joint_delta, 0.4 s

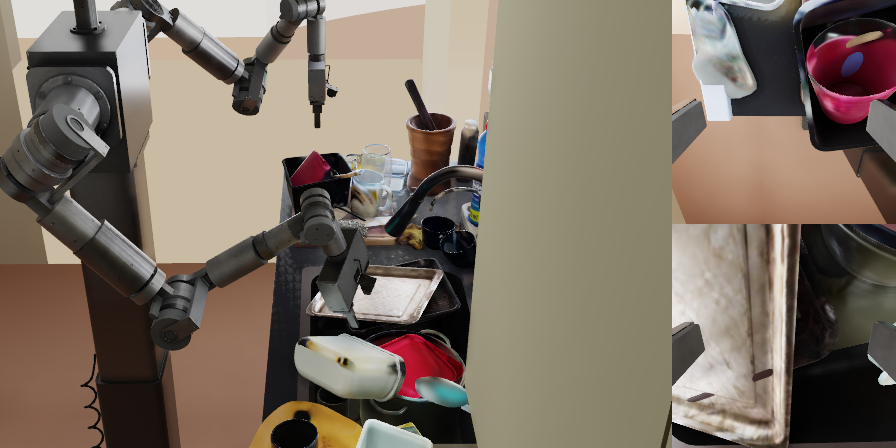R joints 131 -90 -88 -82 12 105 25, 548 -233 63, 30 22 -93, -31 -90 -31, 80. L joints -132 -69 119 -115 -52 134 -52, 455 419 213, 0 -1 -100, 1 -100 1, 80. Camera 486 -1777 1131, 1 87 -49, 100 -1 0

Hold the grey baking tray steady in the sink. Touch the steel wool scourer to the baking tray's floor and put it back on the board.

R512490496514486510511500
